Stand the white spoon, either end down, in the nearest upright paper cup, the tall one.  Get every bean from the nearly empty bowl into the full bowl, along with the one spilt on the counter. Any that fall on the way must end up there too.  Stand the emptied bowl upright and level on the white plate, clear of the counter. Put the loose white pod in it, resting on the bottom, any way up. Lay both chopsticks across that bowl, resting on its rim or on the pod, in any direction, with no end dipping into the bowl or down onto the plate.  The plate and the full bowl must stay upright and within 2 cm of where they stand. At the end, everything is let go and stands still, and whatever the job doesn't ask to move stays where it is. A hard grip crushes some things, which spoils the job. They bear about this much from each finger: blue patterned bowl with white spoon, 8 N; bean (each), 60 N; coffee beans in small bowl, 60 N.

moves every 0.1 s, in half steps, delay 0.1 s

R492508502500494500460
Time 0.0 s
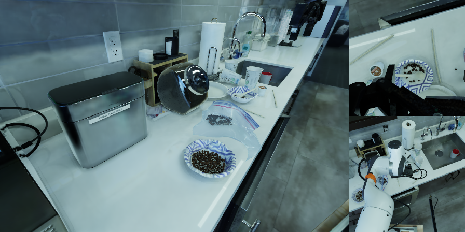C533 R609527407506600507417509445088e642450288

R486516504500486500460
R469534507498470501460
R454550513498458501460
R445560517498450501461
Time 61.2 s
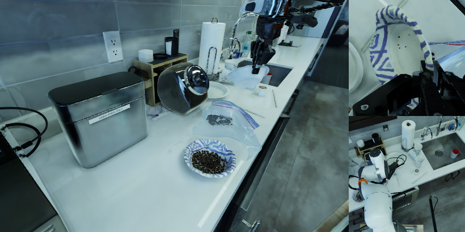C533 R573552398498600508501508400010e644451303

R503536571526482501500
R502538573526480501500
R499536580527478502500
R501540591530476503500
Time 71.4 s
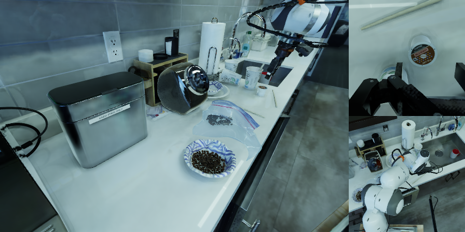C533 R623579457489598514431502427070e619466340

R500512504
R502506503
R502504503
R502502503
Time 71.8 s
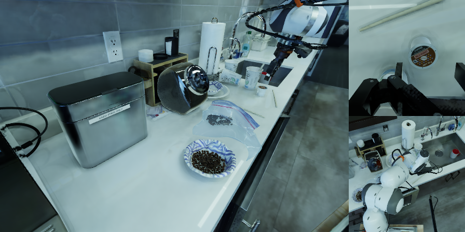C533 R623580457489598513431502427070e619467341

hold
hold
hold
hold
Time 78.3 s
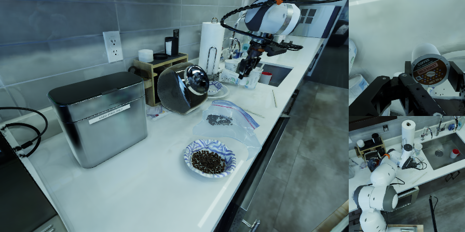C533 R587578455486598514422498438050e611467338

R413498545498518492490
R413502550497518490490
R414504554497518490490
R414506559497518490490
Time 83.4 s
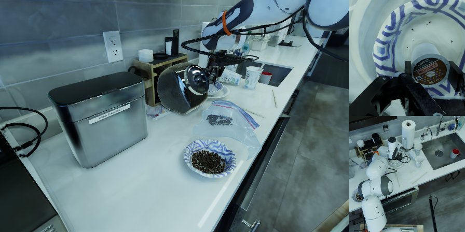C533 R551594470493599515411500455053e593494352

R501500497500500500508
hold
hold
hold
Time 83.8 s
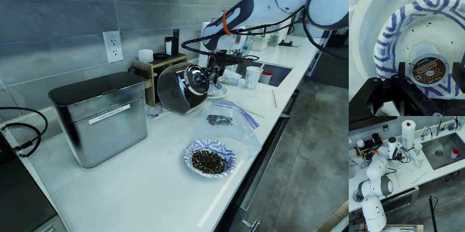C533 R551594470493599515411500455064e593494352

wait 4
R500486500
R501470497
R506448487
R513430476
R530440449496494498464
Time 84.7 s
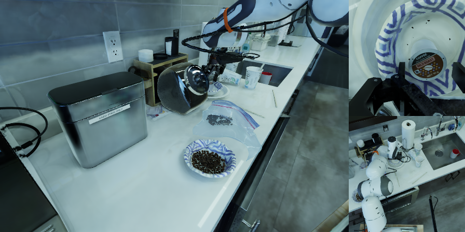C533 R551590470492598516411500454064e594492351

R546454428493490497464
R551472422492488495468
R558484414492486495478
R561490412492484495488
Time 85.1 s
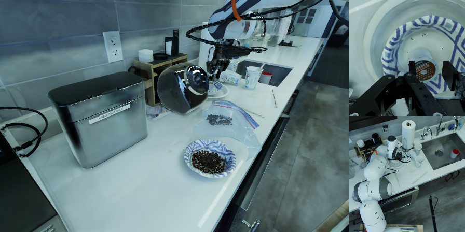C533 R556583462493599514412500452035e597482345

R561490412495482496500
R562492414495482496500
R562494416498480497500
R562496421499482498500
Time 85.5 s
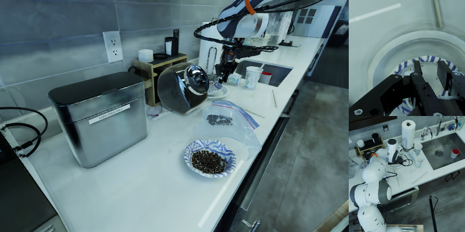C533 R565583447496600507417500445028e602472338

R560500422499482498500
R561502423499482498500
R561502426501482497500
R559500427502482499500
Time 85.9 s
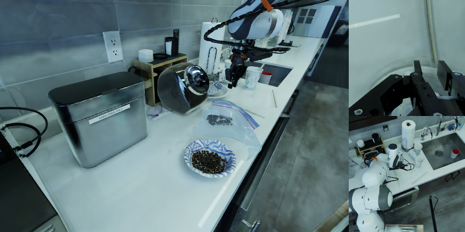C533 R572584436497600503421500439028e607466332

R559500427502482499500
R558500430500482500500
R543496455503488501500
R538494463503488501500
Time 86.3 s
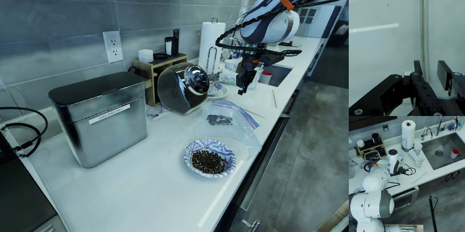C533 R580586423500600500426500433028e613460326

R535496472503490501500
R532498476503490501500
R531498481504492502500
R526496489505492501500
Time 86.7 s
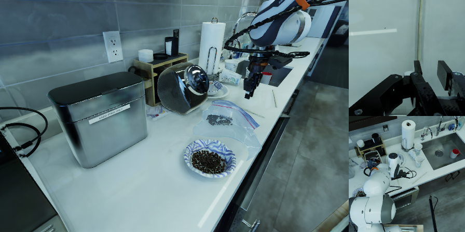C533 R585587415501600498429499429028e618457322

R523494496505494501500
R516498504505496501500
R512502512507496503500
R510506517507498503500
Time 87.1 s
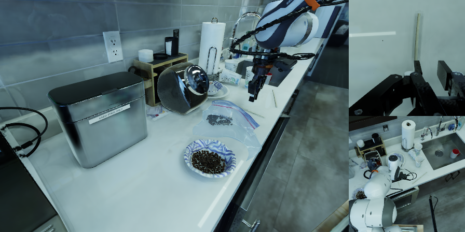C533 R587588411501600497431499428028e620456320

R510510520507498503500
R508510521507498503500
R506506525507498503500
R504502526507500503500
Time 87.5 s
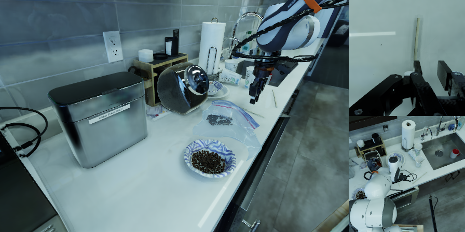C533 R588590410501600498432499427028e620456320

R503498528
R501496529
R501496529
R501496529
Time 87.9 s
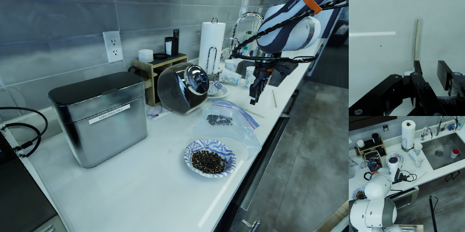C533 R589590410501600498432499427028e620456320

R501498525
R500498519
R497500514
R496502509
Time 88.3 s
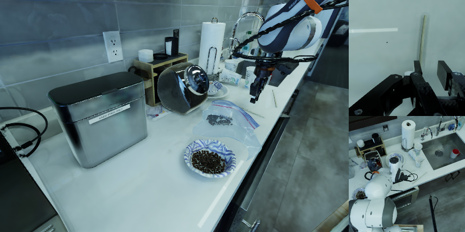C533 R589589412500600500432500427028e620456320

R495502508
R497504507
R499504503
hold
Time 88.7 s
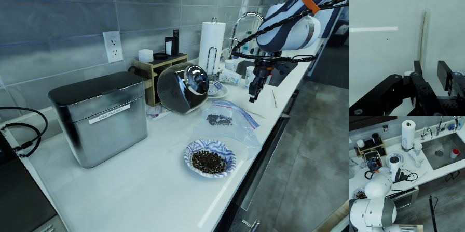C533 R589589413499600501432500427028e620456321

hold
hold
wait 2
R497510502
R492522507498502501500
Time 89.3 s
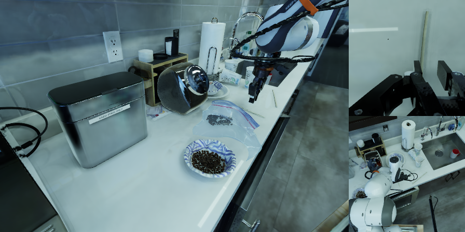C533 R589590413500600501432500427028e619457322

R487538513499504498500
R484546519
R482550520501504497500
R484538516
